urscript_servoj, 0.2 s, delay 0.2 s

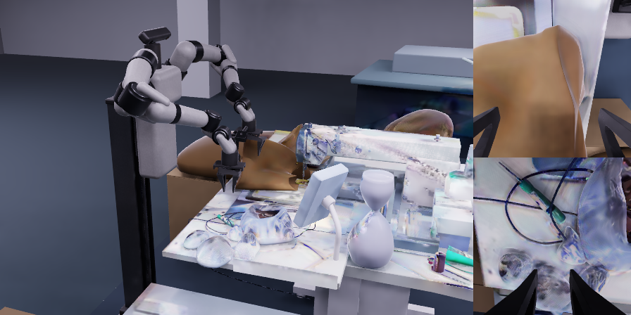R joints -61 60 -80 -128 -14 50 -65, 344 -168 146, 0 -8 -100, 98 17 -2, 28. L joints -54 74 -75 -142 -6 58 -58, 296 180 162, -2 -1 -100, -100 -1 2, 89. Camera 907 -1658 843, -32 88 -34, 94 34 0
servoj([-1.0588, 1.0553, -1.3979, -2.2359, -0.2522, 0.8797, -1.1388]) # right
rq_move(175) # right
servoj([-0.9426, 1.2853, -1.3054, -2.4772, -0.0965, 1.0152, -1.0078]) # left
rq_move(2) # left

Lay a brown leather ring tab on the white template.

servoj([-1.0710, 0.9737, -1.4026, -2.1444, -0.3241, 0.7984, -1.1768]) # right
